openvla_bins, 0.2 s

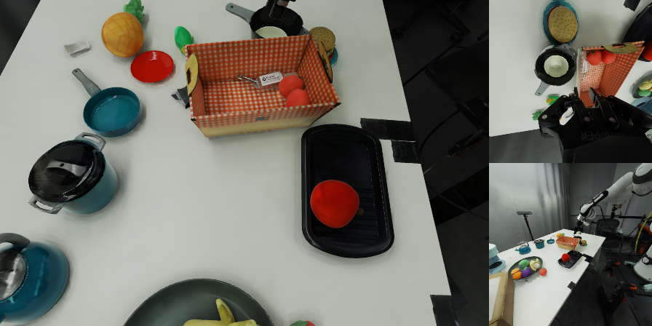R 57 -290 569, -31 64 70, 15 76 -63, 34. Camera 536, 1 -45 -89

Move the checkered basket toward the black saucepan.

127 129 129 128 128 128 98
